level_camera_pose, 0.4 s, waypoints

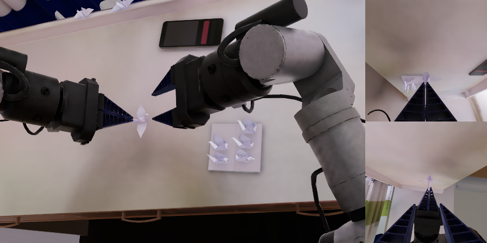R -244 589 266, -82 57 8, 0 14 -99, 45. L -325 629 264, 49 87 4, 0 -5 100, 4. Camera 726, -29 89 35, 95 31 0
R439647316418557508500514401045 L419657316549587504500495600004

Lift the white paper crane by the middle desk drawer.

R439647316418557508500514401046 L418670316538593498501502600003
